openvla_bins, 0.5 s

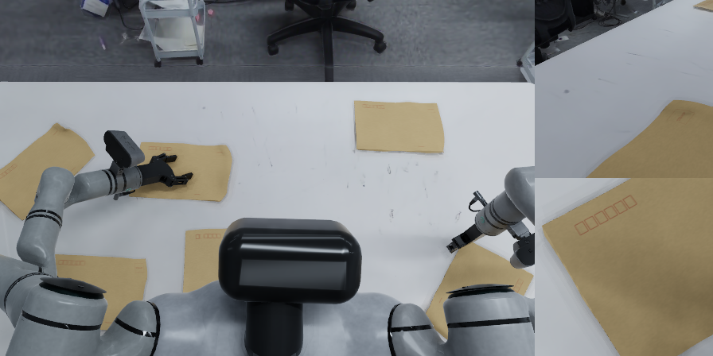R 445 148 942, 3 44 90, -90 40 -17, 47. L -225 -26 1049, 58 -17 79, 66 67 -34, 63. Camera 944, 0 -45 -89

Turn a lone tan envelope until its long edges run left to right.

127 133 139 129 128 128 183 128 128 128 128 128 128 254
